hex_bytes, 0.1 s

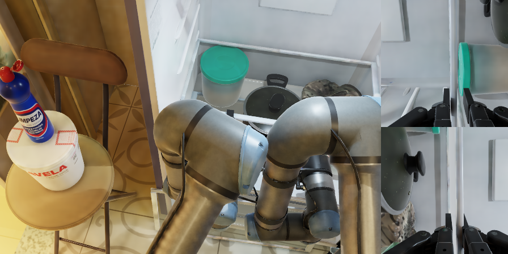R 343 925 616, 3 1 100, 0 -100 1, 11. L 116 927 650, 13 0 99, 0 100 0, 18. Camera 1372, 0 84 55, 100 0 0

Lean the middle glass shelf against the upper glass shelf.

81C80A76C800800800FFF7F37F07947E9800806CB1
